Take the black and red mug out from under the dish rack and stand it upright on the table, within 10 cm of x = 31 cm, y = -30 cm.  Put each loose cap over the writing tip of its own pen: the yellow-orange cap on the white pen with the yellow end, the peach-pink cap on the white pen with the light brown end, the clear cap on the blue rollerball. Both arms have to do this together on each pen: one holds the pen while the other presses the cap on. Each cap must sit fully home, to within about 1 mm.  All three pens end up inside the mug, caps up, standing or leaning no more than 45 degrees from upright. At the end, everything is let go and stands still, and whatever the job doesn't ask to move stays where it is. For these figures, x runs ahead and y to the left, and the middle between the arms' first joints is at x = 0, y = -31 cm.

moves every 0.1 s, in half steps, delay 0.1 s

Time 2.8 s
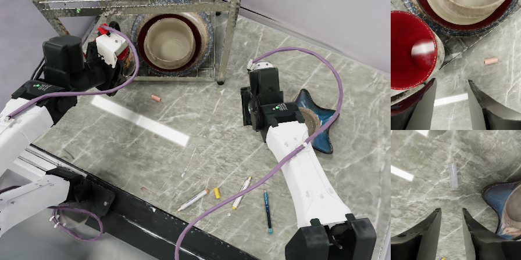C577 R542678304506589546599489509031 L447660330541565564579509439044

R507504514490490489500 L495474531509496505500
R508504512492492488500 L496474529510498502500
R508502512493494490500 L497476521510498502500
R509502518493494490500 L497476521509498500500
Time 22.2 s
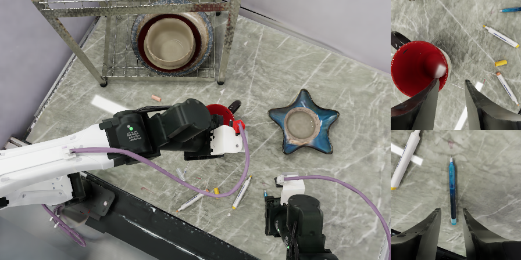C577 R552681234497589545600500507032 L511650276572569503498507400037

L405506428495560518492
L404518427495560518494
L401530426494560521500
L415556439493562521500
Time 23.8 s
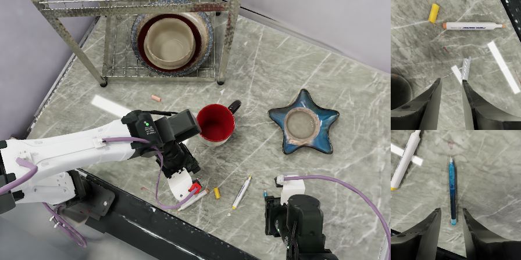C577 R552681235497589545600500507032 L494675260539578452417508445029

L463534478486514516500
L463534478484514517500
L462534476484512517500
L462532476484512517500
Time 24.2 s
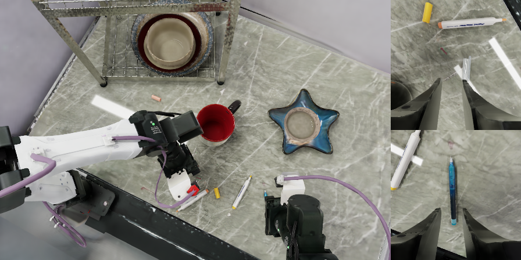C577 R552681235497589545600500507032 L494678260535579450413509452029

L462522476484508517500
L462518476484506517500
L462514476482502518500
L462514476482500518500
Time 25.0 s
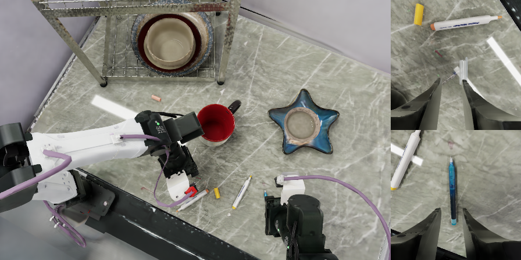C577 R552681235497589545600500507032 L492681258531578446410506456029

L477504489492498511500
L485500492495500507500
L494498496
hold
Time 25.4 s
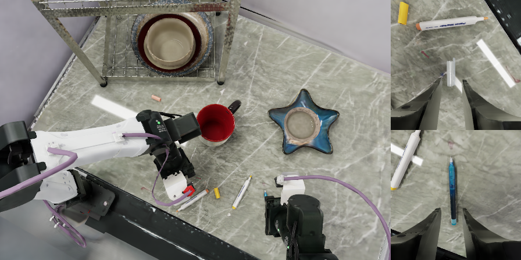C577 R552681235497589545600500507032 L489682257527577443410498455029

L504498503
L506498504
L506498504
L506498504
L506498504
L506498504
L506498504
L506498504
R500512504 L509512505
R499526507 L509526505501498497500
R499552512 L509550505
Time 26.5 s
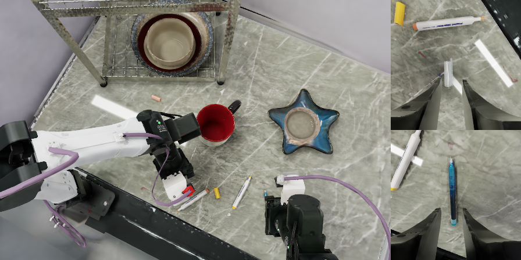C577 R552681235497589546600500507032 L488682256526577442410497456029

R499578512496498500500 L508568503501496497500
R500580504 L500564500
R498562505 L499550498
R499532507 L502524499
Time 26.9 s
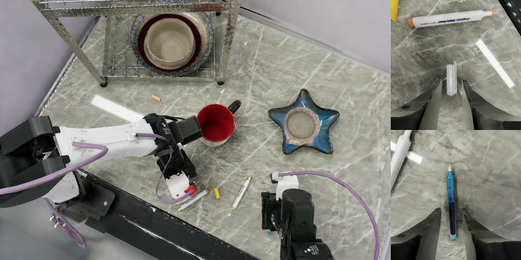C577 R552690236497590543600500507032 L489691257527577442410498456029

R499516507 L500512500
R499512498 L494510496
R499516489 L490510494
R499518485 L488510493498496505500
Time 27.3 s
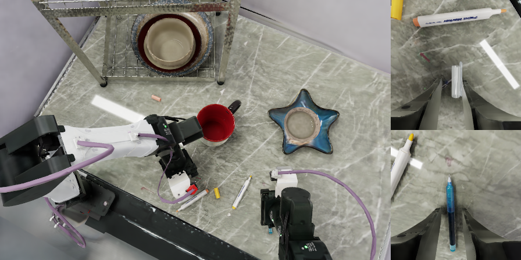C577 R552691239497588547600500507032 L491692258529577443410501456029

R500518482 L488510493498496505500
R499516485494500501500 L488508493498496505500
R499510489 L491506495
R500506491498500501469 L492504497499500503470
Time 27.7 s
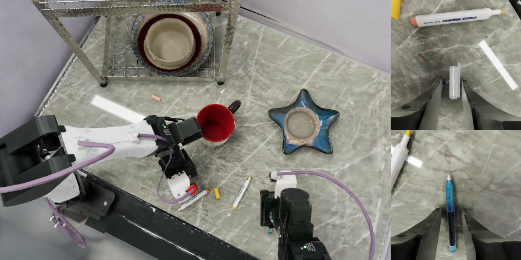C577 R552693238497589546600500507032 L491692257529577443411500454029

R500506491497500499469 L490504498502500504470
R499506489496500502480 L492506502504502503482
R498508487496498502493 L492506502504502503487
R498508487496498502493 L493506504504500503487
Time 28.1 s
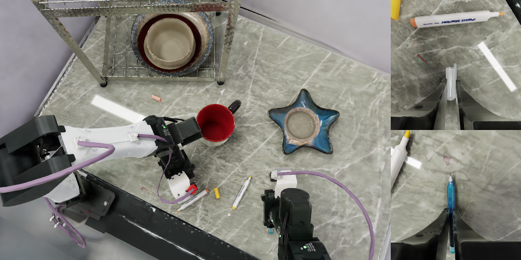C577 R552693239497588547600499507009 L490692257529576442411499454013

R497508488496498502493 L493506504504500503487
R497500488 L493494504
R497492488 L492484502
R489472492497496504493 L489462505510502502490
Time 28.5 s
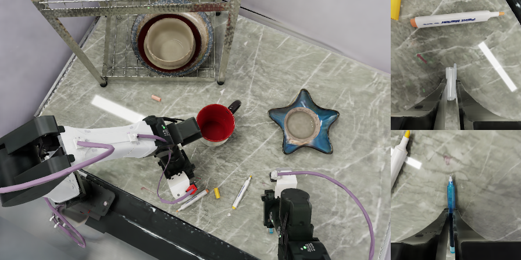C577 R552693239497588547600499507009 L490692257530576443411500454013

R482450495499494507493 L487440511515502499490
R454434511508484516493 L487424520530504494490
R429418532518476527493 L489416528543506488490
R411416546525470532493 L486422531551508486490
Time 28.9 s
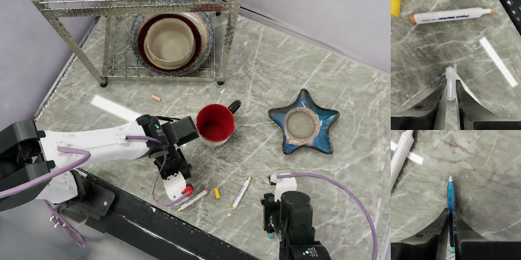C577 R549690236493589545599502510009 L488686258530580448411503454013

R404420545525468537493 L482432531552508488490
R423432538522474532493 L482456527541506493490
R421428543525474532493 L483458528542506495490
R415420550530474534493 L484456530546506493490
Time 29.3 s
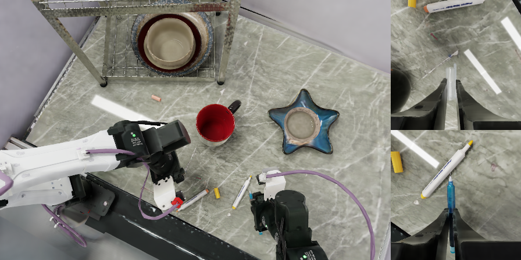C577 R539684238475584548596515524009 L486677261535587465411519458013

R422420554531478532493 L486458527540506491490
R415416559533476535493 L487448529545508487490
R410416562534474537493 L488444535548508488490
R420422555532476533493 L492454529542508491490
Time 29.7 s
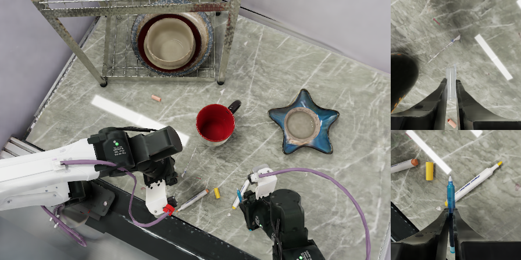C577 R529680241460577550591524535009 L483672264538590479411529464013

R412432556533474535493 L491448531546508489490
R404438558534472537493 L488448535548508490490
R415446553532474533493 L488454530542506491490
R408452549531474536493 L491444531546506489490
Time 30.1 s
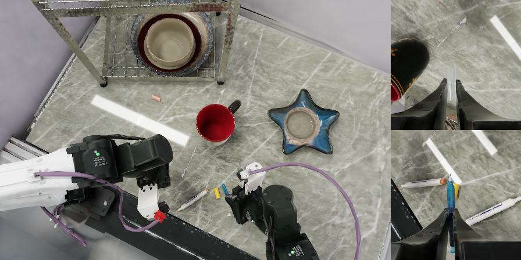C577 R519676246445566551582532547009 L481666267542591495412539473013

R406454548534472537493 L490442534549506487490
R415460539530474534493 L493448530544506490490
R416462537527474533493 L494452529541506489490
R421456539530476534493 L500456527538504491490
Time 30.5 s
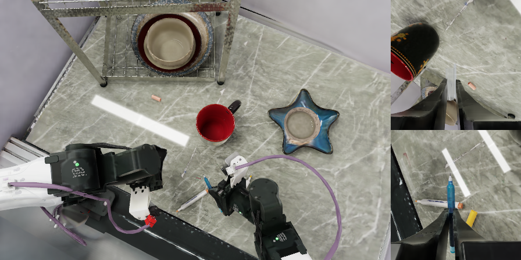C577 R508676250432555549572538558009 L479661269546588509413547483013

R421454539529476532493 L502464521534504492490
R434456530527480527493 L507464519529504490490
R443448530526484525493 L513470514524502490490
R451444531524486522493 L518474509520500490490
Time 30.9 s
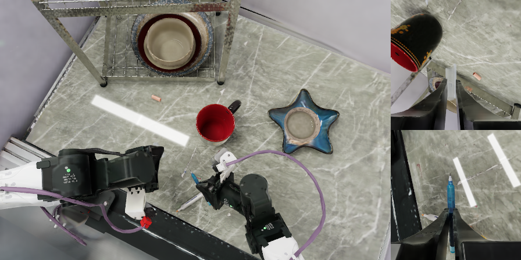C577 R500677253423544546563541566009 L478659271547587517413549490013

R456448528520486519493 L521478503515500490490
R460452526518488518493 L522478505513500489490
R459446529520488517493 L521480506510498488490
R460444533520490517493 L521484506510496488490
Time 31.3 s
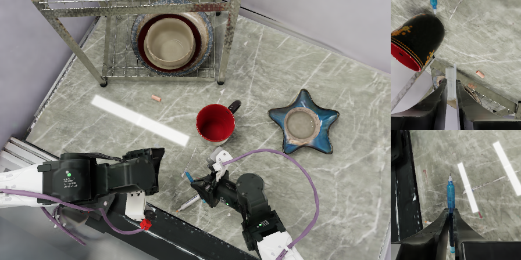C577 R496677254419539544558542569009 L478659270547586519413549494013

R464444531520490513493 L519482506508496489490
R468442531517492512493 L519480506508496489490
R471442532516494510493 L518478509506496490490
R474446528516494510493 L518480509506496490490
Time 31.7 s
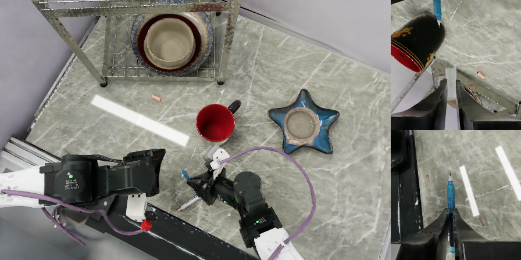C577 R494675256418536543556542571009 L479660269548586520413550495013

R477452525513494509493 L517480507507496492490
R478458519511494508493 L517480507506496490490
R478458519511494508493 L517478507506496490490
R480458519512494507493 L515478508506496490490
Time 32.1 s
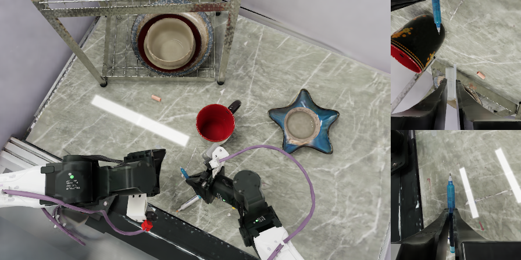C577 R493674257417535544556542572009 L479660269548585520413550495013

R480460519511494508493 L515480508507498492490
R483466515510496506493 L512482505505498493490
R489476510507498505493 L509486505504498494490
R495488504 L507488501
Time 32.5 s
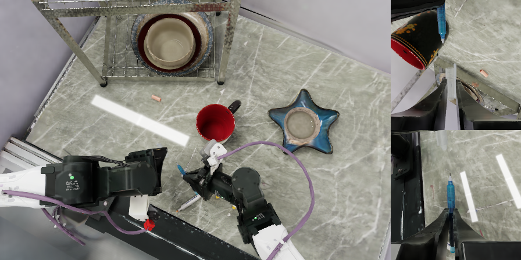C577 R491670259416532543553540574009 L480658270550584523415552495013

R499494503 L505490502
R501496502 L504492500
L503494501
L502494499
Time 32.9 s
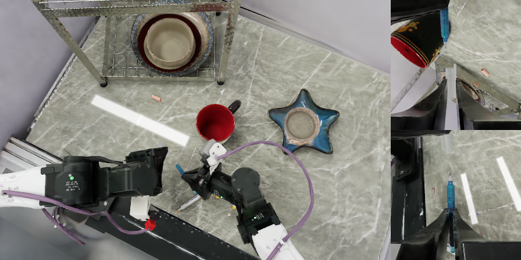C577 R491669259415530543552540575009 L481658270550583524415553495013

hold
hold
hold
hold
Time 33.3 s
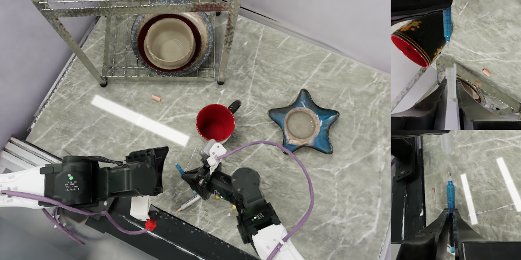C577 R490669259415530543552540575009 L481657270551583524416554495013

hold
L503502496498502501490
L505504496
L509508491496502502490
L514510489495502503490
L518512487494502501490
L518512487494504501490
L515512486494504501490
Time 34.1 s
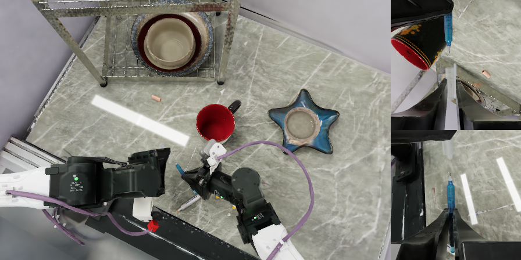C577 R490669259415530543552540575009 L482658270550583523415552495013

L512512488496504502490
L511510486496504502490
L508508489
L505506493
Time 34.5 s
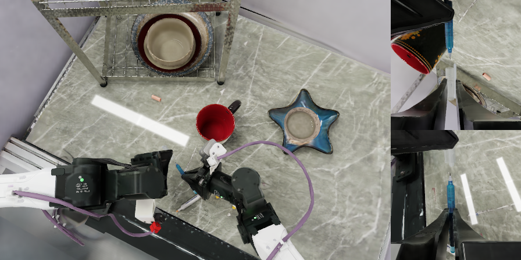C577 R490669259415530543552540575009 L483659268549584522414551495013

L505504496
L505504496
L505504496
L505504496
L502504495
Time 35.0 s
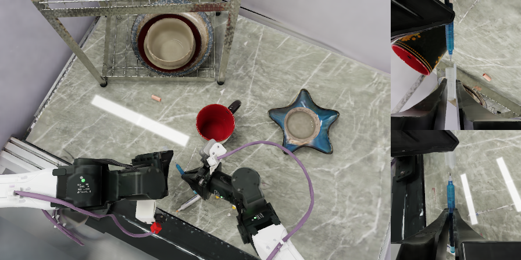C577 R490669259415530543552540575009 L484660268549584522414551495013

L503502496
hold
hold
hold
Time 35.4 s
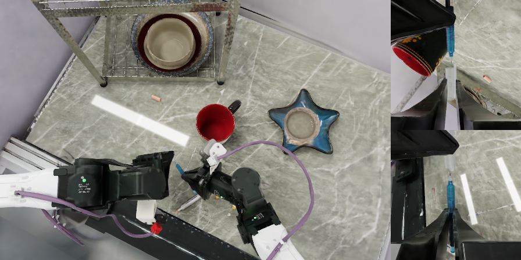C577 R491669259415530543552540575009 L484660268550584521414552495013

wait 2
R500500500
R498500501
R497496504500500500493
R496492506503500501493
R495490509
R495486512
R494482514505498502493
R493480517505498502493
R490478520506498504493
R485476523506498504493
R482474527505498502493
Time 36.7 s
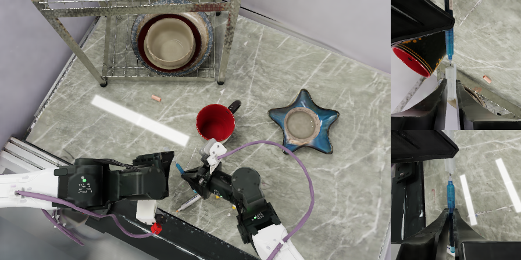C577 R490668260415529544553539575009 L484660268550584521414551495013

R479474530 L498500501
R481476529 L498502496498502501490
R481478525504498503493 L497504495
R483482520 L495506494
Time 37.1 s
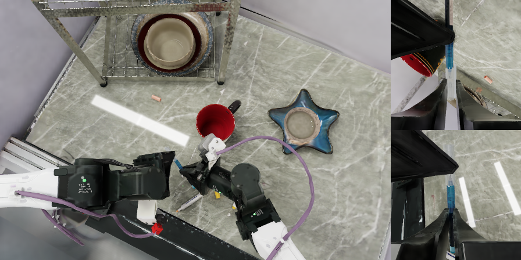C577 R489665263415528545553538576009 L485659268551584521415553495013

R485482519 L493510490495504504490
R484480521505498502493 L494512487494504505490
R484478521505498502493 L494514487492504506490
R485478523508500503493 L493516486492506506490
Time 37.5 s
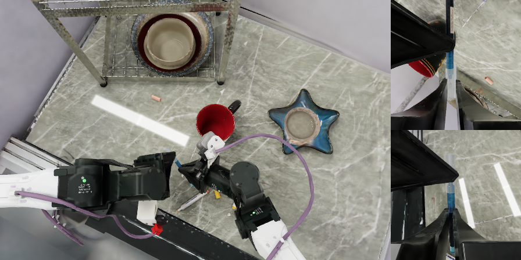C577 R489664264415528545552538576009 L485659267551584520415553496013

R485474525509500505493 L494516483492506506490
R485472525511500504493 L494516483491506504490
R485472525511500504493 L494516483491506504490
R485472525511500504493 L494516483491506504490
R485472525511500504493 L494516483491506504490
R485472525511500504493 L494516483491506504490
R485472525511500504493 L494514483491506504490
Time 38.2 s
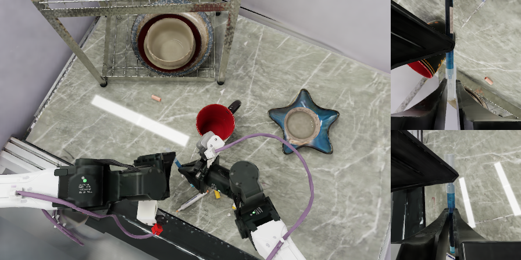C577 R489664263415528545553538576009 L485660267551584520415552496013

R485472525511500504493 L494514483491506504490
R489472523511500504493 L497512484491506504490
R491470522512500505493 L499510485492506502490
R494470521513502505493 L502508486494506501490
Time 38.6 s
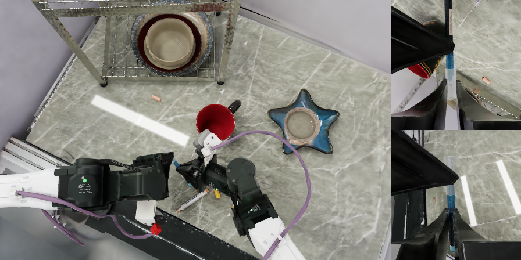C577 R487664264414529543551539576009 L484660267549585519414551495013

R497474517513502505493 L503508488494506501490
R500474518513502505493 L503508488494506501490
R499476516513502505493 L503508488494506501490
R499476516513502505493 L503508488494506501490
R495476513511502504493 L503508488494506501490
R497476512511502504493 L503508488494506501490
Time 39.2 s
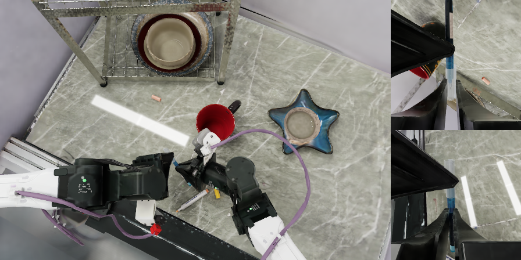C577 R487664264414529543551539576009 L484660267549585519414551495013

R497476512511502504493 L503508488494506501490
R498476514511502504493 L502508486494506501490
R498476514511502504493 L503508488494506501490
R498476514511502504493 L503508488494506501490
R497478512511502504493 L504508485494506501490
R497478512511502504493 L504510485494506501490
R497478512511502504493 L504510485494506501490
R497478512511502504493 L504510485494506501490
R497478512511502504493 L504510485494506501490
R497478512511502504493 L504510485494506501490
R497478512511502504493 L504510485494506501490
R497478512511502504493 L504510485494506501490
R499478512511502504493 L504510485494506501490
R499478512511502504493 L504510485494506501490
R498482510508502503493 L504508489496504502490
R498488505505500502493 L501504493
R499492503503500501539 L500502496498502501490
R499496503501500502539 L499500498
R503502496498500501532
R504526471486496498500 L497502512505496502490
